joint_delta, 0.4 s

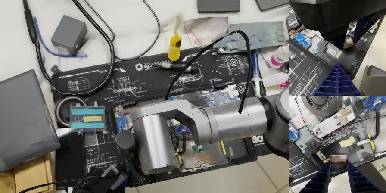R joints -73 -33 67 -104 -71 88 28, 289 -19 32, 0 1 -100, -56 -83 -1, 37. L joints 5 28 -18 -130 47 63 125, 286 42 26, 37 -68 -63, -88 -47 -1, 0. Camera 208 20 933, 28 -9 -96, -31 -95 0

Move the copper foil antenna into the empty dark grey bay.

R501516508508509498508495
